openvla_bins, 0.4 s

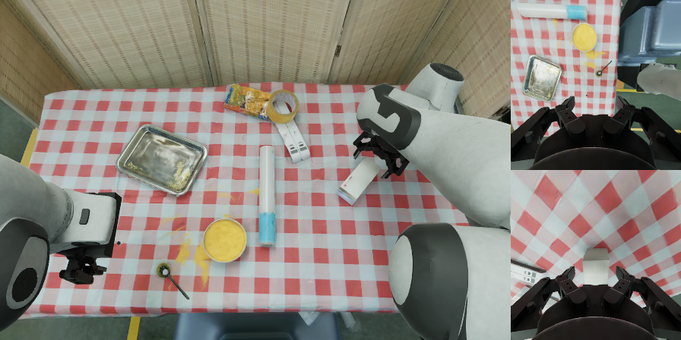R 324 -12 875, -16 55 82, 75 61 -27, 85. L -281 138 579, 1 41 91, 1 91 -41, 85. Camera 878, -2 -38 -92

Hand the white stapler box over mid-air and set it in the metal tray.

126 136 138 127 128 130 255 128 128 128 128 128 128 255
